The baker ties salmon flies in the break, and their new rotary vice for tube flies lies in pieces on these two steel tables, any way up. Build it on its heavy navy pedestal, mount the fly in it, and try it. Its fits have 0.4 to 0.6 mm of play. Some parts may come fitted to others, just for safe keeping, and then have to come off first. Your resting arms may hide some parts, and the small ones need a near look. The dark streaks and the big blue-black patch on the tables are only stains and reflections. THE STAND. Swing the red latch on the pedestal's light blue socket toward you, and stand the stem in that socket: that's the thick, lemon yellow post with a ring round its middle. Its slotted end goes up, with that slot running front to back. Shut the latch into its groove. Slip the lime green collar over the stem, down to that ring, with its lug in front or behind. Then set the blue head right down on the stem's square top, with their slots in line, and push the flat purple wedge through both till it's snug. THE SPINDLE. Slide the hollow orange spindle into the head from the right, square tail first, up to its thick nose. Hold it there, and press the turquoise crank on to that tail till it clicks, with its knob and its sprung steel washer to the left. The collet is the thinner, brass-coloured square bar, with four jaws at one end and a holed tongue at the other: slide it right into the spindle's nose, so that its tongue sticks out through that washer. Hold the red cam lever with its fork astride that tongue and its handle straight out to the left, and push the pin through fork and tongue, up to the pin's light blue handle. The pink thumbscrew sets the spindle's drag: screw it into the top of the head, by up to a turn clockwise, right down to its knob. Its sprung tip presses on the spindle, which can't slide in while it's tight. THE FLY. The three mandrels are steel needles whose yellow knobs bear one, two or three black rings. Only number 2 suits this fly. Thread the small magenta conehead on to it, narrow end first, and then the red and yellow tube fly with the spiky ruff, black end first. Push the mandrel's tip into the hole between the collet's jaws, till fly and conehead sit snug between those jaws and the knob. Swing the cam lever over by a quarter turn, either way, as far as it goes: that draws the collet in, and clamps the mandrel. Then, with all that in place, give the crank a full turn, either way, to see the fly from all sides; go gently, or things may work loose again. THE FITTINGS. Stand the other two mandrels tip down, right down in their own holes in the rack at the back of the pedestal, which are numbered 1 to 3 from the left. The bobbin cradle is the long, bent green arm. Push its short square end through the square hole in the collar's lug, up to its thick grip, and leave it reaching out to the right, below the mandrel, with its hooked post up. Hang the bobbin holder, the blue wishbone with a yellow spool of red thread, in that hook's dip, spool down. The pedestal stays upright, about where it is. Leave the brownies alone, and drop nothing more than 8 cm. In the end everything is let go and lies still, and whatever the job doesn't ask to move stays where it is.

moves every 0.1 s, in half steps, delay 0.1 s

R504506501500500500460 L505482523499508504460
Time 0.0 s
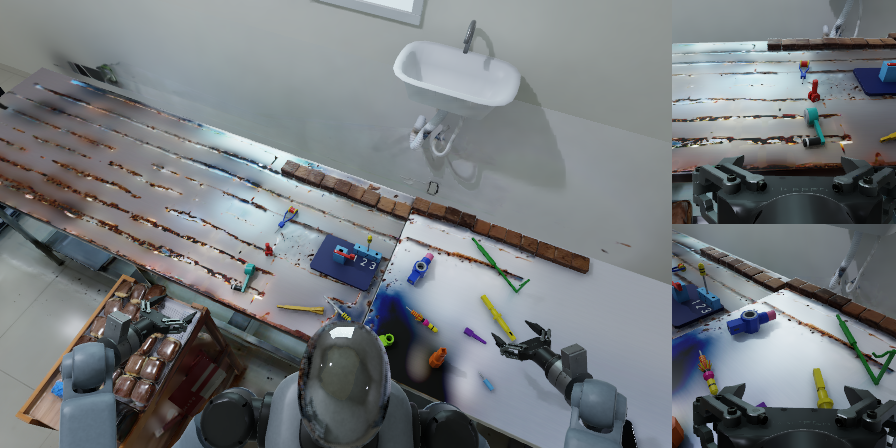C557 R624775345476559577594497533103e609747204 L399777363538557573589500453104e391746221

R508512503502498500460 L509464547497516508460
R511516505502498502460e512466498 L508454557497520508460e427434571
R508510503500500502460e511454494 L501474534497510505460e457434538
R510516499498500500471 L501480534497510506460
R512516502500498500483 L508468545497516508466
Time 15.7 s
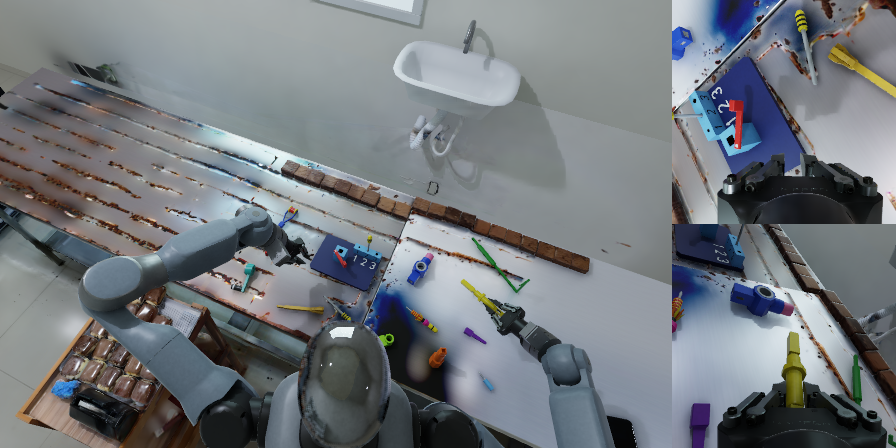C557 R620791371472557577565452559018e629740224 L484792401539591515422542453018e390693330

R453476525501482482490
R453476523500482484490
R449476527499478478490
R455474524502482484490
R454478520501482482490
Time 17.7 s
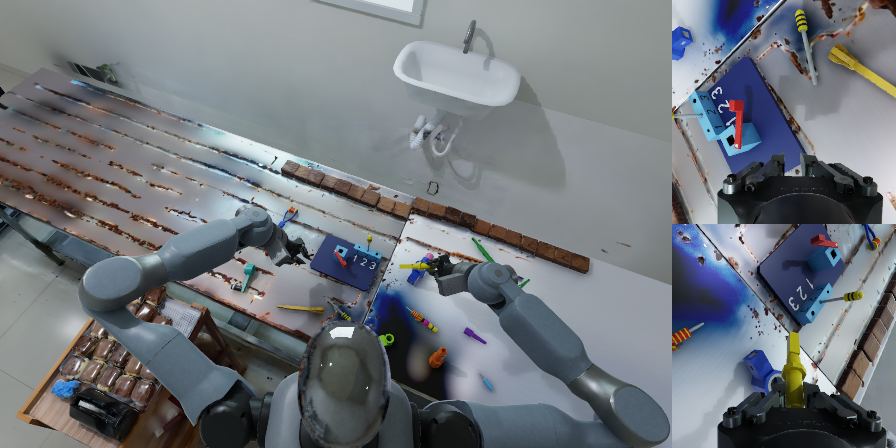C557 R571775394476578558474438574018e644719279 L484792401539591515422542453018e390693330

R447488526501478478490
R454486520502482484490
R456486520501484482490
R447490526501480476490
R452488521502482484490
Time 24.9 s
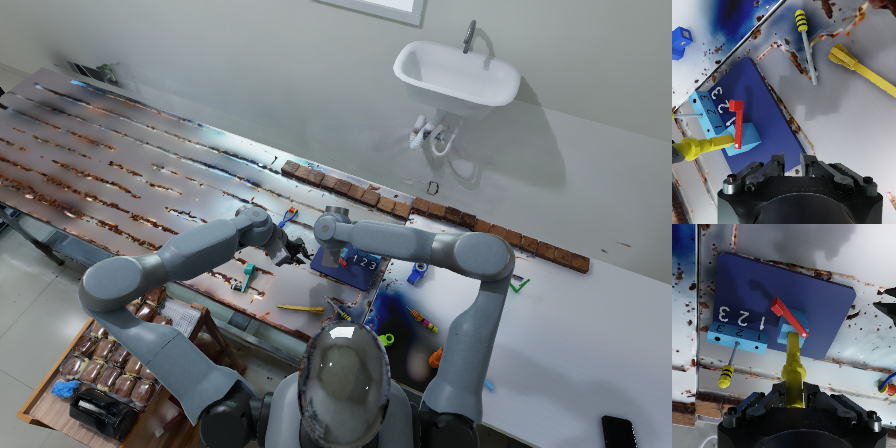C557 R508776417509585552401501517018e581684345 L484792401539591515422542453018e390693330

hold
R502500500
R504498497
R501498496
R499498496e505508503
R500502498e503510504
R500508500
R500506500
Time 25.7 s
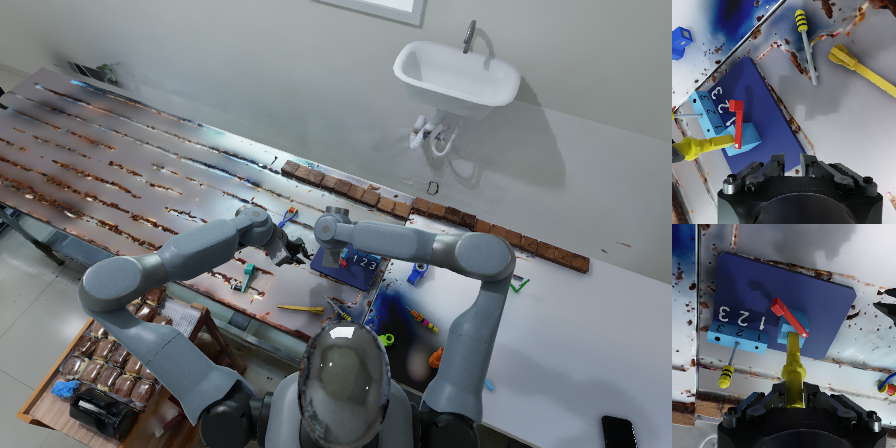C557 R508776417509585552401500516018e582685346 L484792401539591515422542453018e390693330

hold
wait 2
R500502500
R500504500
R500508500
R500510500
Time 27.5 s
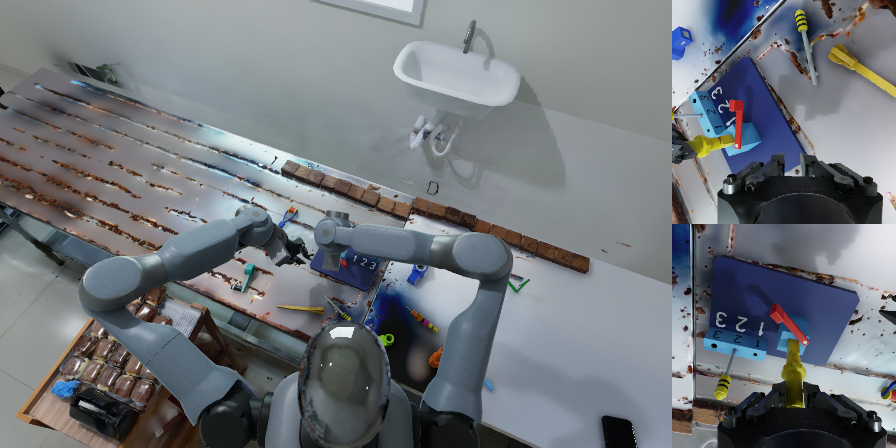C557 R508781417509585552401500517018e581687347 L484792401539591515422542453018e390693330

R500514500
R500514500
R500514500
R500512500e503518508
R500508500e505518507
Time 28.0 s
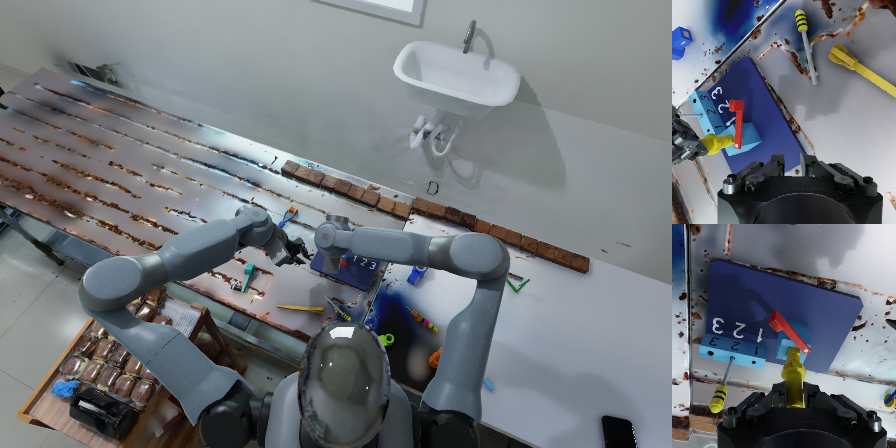C557 R508785417509585552401500516018e581689348 L484792401539591515422542453018e390693330

R500506500
R500504500
R500506500
R500508502
R500506502
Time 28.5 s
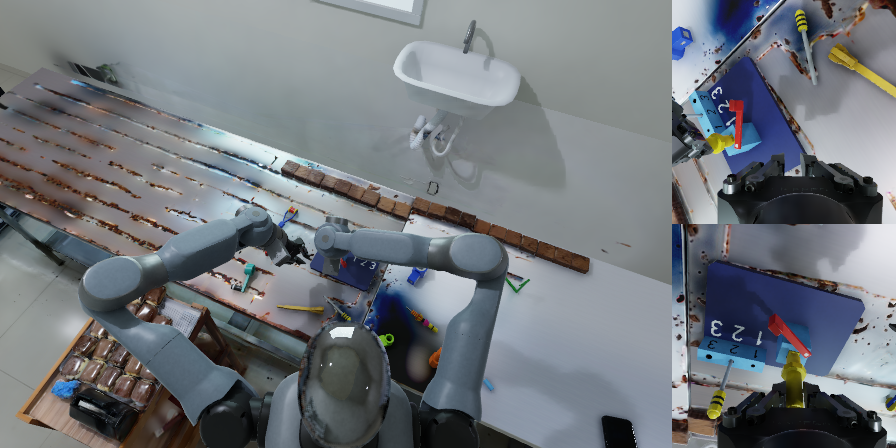C557 R508787417509585552401500517018e581692349 L484792401539591515422542453018e390693330

hold
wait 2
R500502500500500500514
R500504500500500500512
R498476484500500500509
R496446470
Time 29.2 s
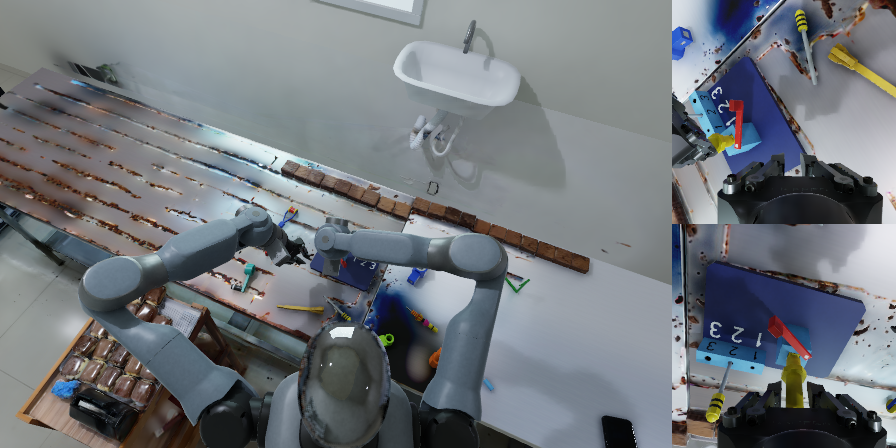C557 R508787417509585552401501517027e582692349 L484792401539591515422542453018e390693330

R493448479
R498470484500498500489 L516502482492504487529
R502480484500496498489 L531506463482508474529
R502484484500490500492 L534510457476504469522
R504494485500486500500 L536508457474502471507
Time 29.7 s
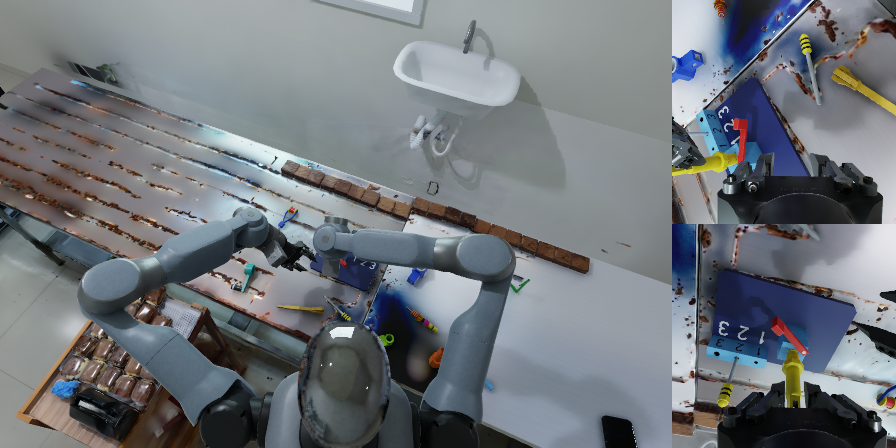C557 R507779412508585552401501514019e584688346 L488792396550586506426547452043e388696330

R506502487500486500500 L538508456474500473500
R506504485500484500500 L540510456474498473500
R508504487500484498500 L540510454470494476500
R508504487500484498500 L540510452469492478500
R506504487500482500500 L540510452471490480500e493538505
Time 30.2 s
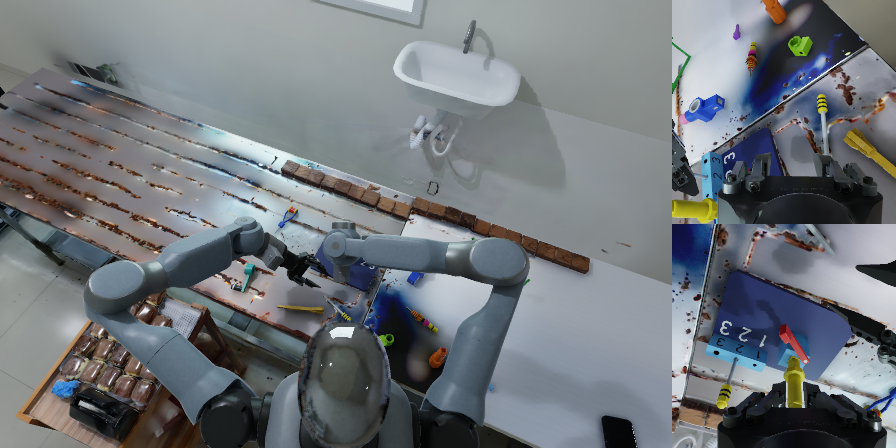C557 R508780408500585552400501499018e590688343 L500793382571569486441549436047e387704332

R508504487500484500500 L542510450469486482500e490540501
R508506485500484500500 L543510446468482484500
R506506485500484500500 L545510445470482486500
R508506485500484500500 L543510446470480490500
R506504487500484500500 L543512444469476494500
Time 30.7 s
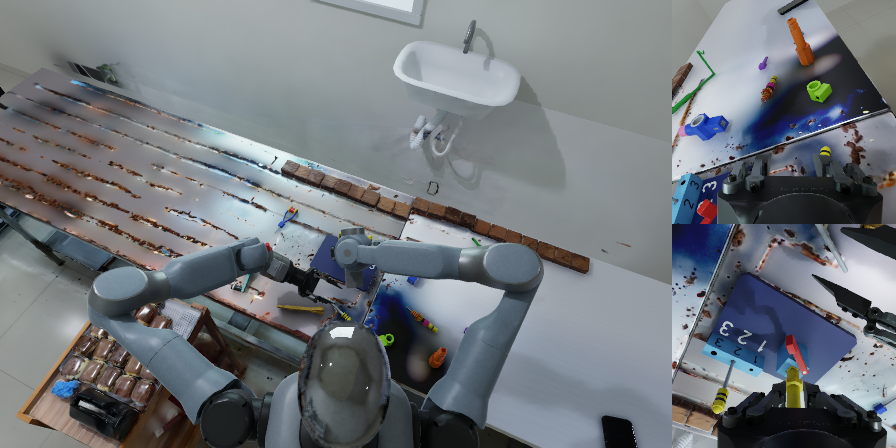C557 R510782405493585552401500486018e596688341 L510795371581555483457538418047e385711332

R506504487498484498500 L543510444471474498500
R506504487500484498500 L542510442474474500500
R506504487500484500500 L542508442476474501500
R508506485500484500500 L540510440477474505500
R508504487500484500500 L540508442477472507500
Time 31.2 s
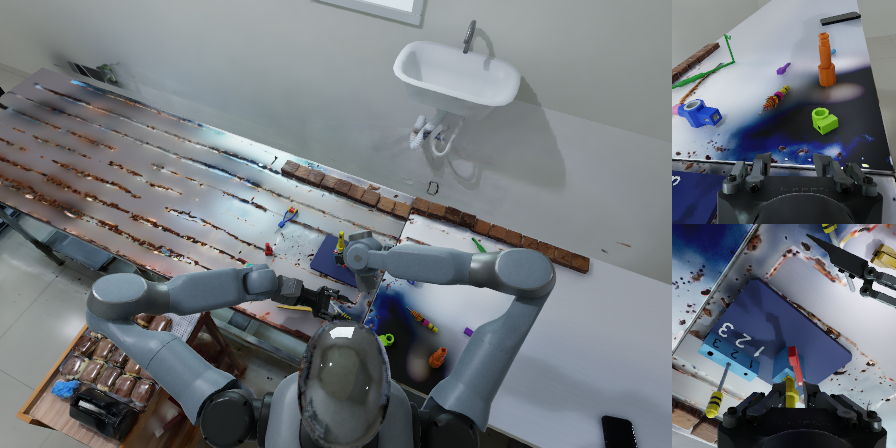C557 R511784402486585550404501471018e602689338 L521797360585552492481517403047e384713331

R508506485498482500500 L540508442479472509500
R506508487500484500500 L540506442484472512500
R507508489500486500500 L539506444486472514500
R505506489498490498500 L524500456491486507500e515510520
R505504493500494500500 L521502463493490509500e519512524
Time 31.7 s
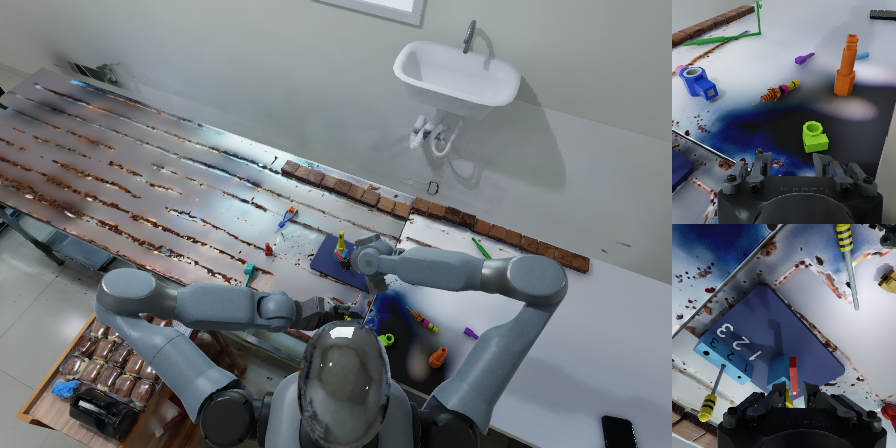C557 R512786399479586547409501457018e608691335 L530799348580560506507501400047e388714336

R503504495500492500500 L521506477493482511500
R505506493498492500500 L525502464493486509500
R503504495 L515504474495492507500
R502504500 L514504484497496505500
R500506502 L513508490497494505500
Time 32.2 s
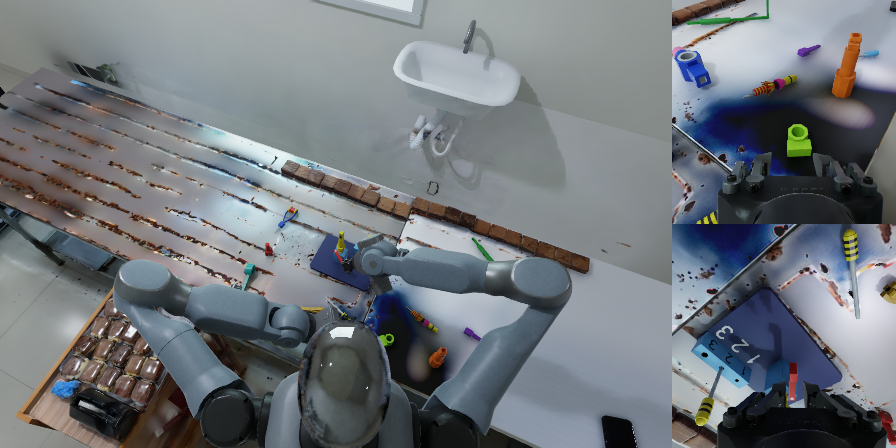C557 R513787398476586545412500453018e609692334 L534801345573567513520497402047e394716343

R498506502502498500500e492490501 L513508490499494504500
R498504502e492488499 L511506490
R501500504 L511506490498498502500
R500500502 L509506493499496504500
R500502502 L509504493
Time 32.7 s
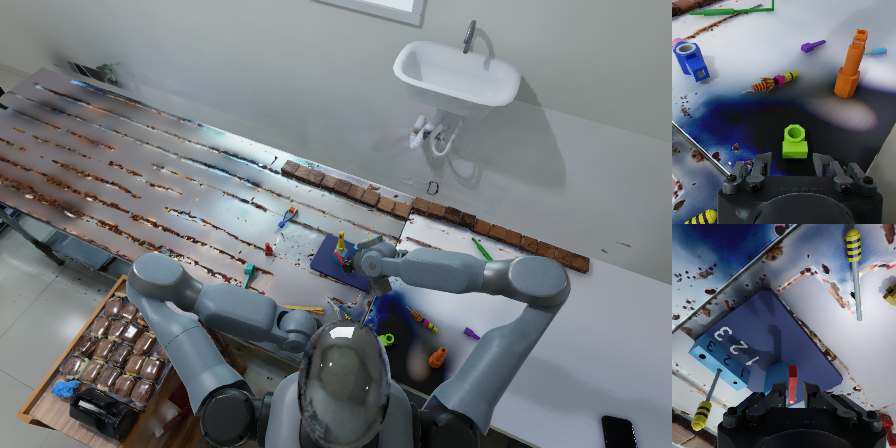C557 R513789398476586546412500453018e608691334 L536803344571569515524497403047e399717347

R500502502 L509504493498498502500
L505504495
L504502497
hold
hold
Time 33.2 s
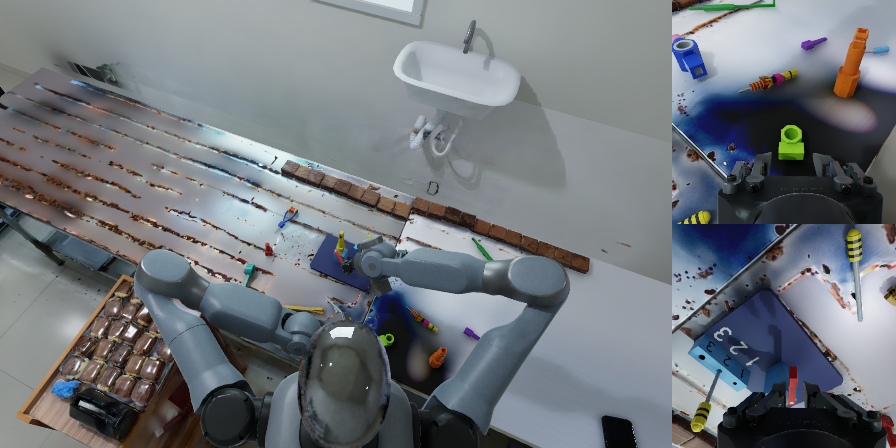C557 R513789399476586546412501453018e608692335 L537803343570570516525497403047e402717350

R497508506
R494518513
R492532515
R492538517
R502524514498486498500
R512508511498472498500
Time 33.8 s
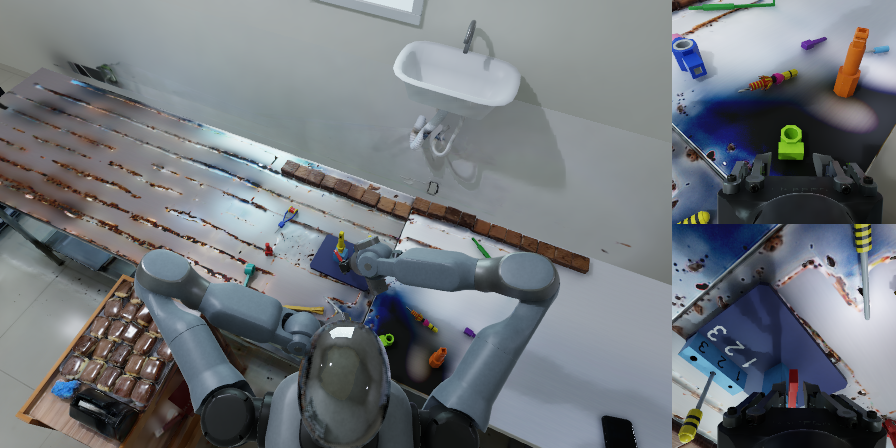C557 R511795402475586545413501450018e606694337 L537803343570570516525497403047e402717350

R520498515500468500500
R520500513500468500500e514484482
R520502515500470500500e502474486
R523498519500470498500
R521498519500470498500
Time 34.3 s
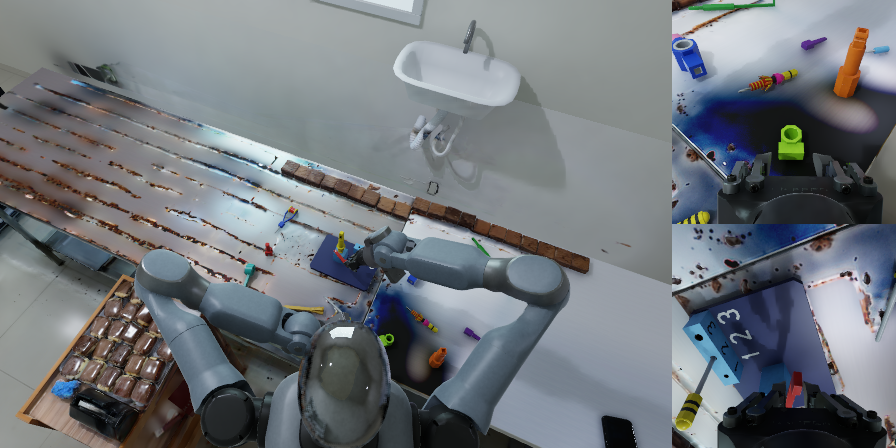C557 R513795403462586535433500426018e609693334 L537803343570570516525497403047e402717350

R521496521500470500500e488476498
R514498516500484500500e480466499
R515496518502486498500
R508496511502480500500
R510498517502482500500
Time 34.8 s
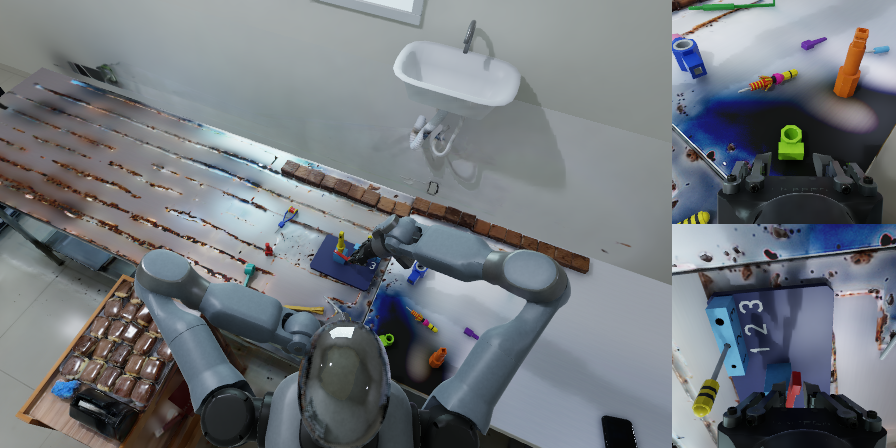C557 R517795406456586525451500413018e606689334 L537803343570570516525497403047e402717350

R506500511500492500500e480480503
R505500509500492500500e477480505
R507496509502484498500
R508496515502482500500
R506498515500486500500
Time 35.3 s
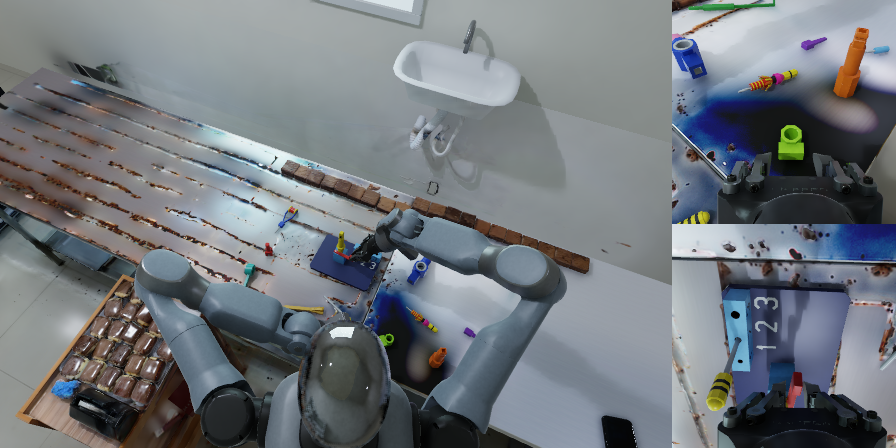C557 R518795408453586519463501407018e603686336 L537803343570570516525497403047e402717350

R506500511
R503500506
R503500504
R503500504
R503500504
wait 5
R502498498502510500500 L508514503
R501496494502516500500 L517526504
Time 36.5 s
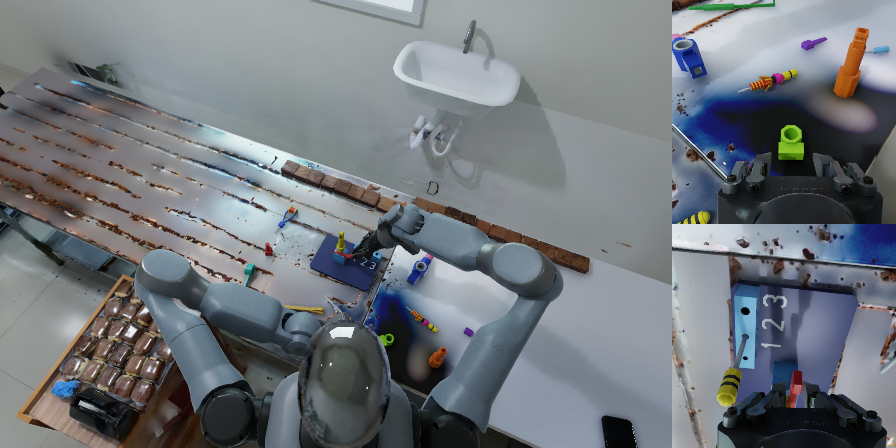C557 R518795409452586518465500406018e602686336 L538804343570570516525497403047e403718351

R501494490500514500500 L515528506
R505486489498506500500 L513522506
R505482489 L511518507
R505480489e496478488 L511514505
R505484489e494476489 L508512503
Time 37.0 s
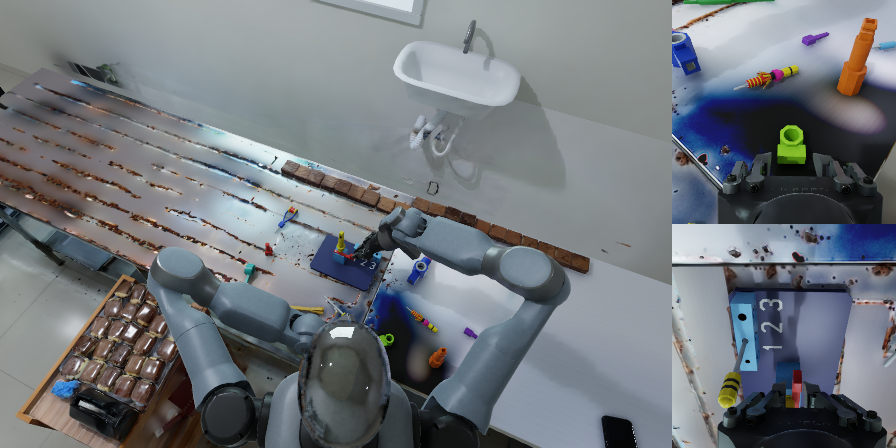C557 R520793408454586522459501409018e604685334 L542809344570570516525496403047e408721354

R503486492 L506510503
R501488492 L506508503
R498490488 L506508503
R498490486 L506508503
R498490484 L506506503
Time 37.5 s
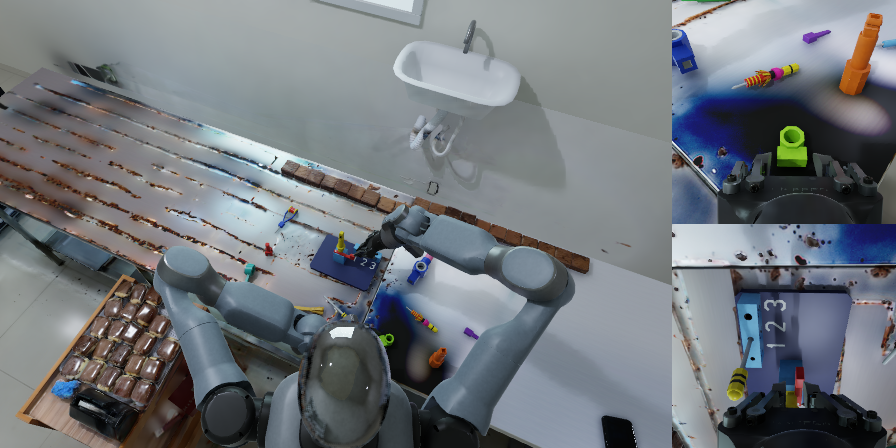C557 R521790409454586523458502409018e604682332 L544811344570570516525496403047e410723355

R498494486 L502504502
R496498488e494488497 L500502500500500498471
R496500488e492490499 L500500502500500498471
R492498489 L498502500500500500479
R492498489 L498502500500500500487
